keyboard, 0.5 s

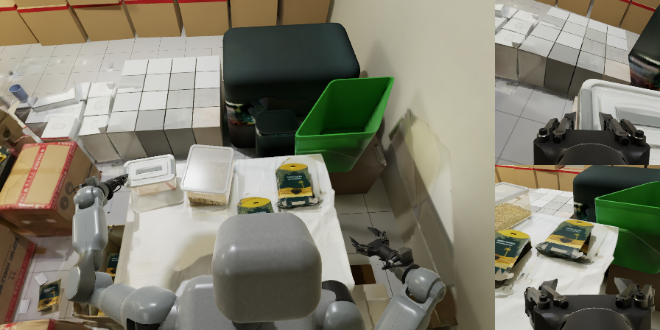R 411 1129 403, -35 57 74, 90 -2 43, 89. L -621 1208 723, 3 64 77, 95 -26 18, 37. Camera 1346, -2 84 54, 100 2 0

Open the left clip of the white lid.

L> f3 w1 x29
